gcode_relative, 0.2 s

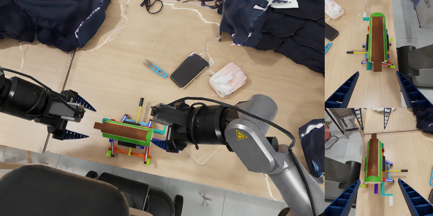R 274 -84 260, -11 68 -72, 99 8 -7, 77. L 239 121 232, 0 -64 -77, -100 -6 5, 76. Camera 189 -120 911, 21 6 -98, 26 -97 0

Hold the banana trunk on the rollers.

T1 G91 G1 X-4.3 Y7.9 Z6.2 A-0.5 B-0.1 C-0.2 S77.6
T2 G91 G1 X0.0 Y0.0 Z0.0 A0.0 B0.0 C0.0 S76.4
